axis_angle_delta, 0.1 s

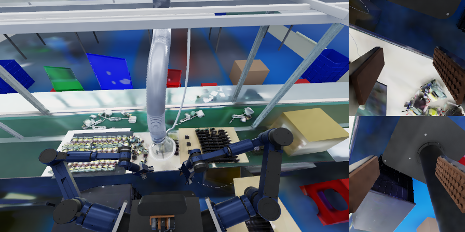R 208 -103 179, -10 16 -98, -86 -50 0, 60. L 270 147 141, 16 -26 -95, -28 91 -29, 53. Camera -82 -44 1189, 65 -1 -76, -4 -100 -2

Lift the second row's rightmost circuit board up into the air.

right gripper: 6.1
left position: 0.0 0.5 -0.1; rotation: -0.09 0.29 0.95 1.6; gripper: 5.4
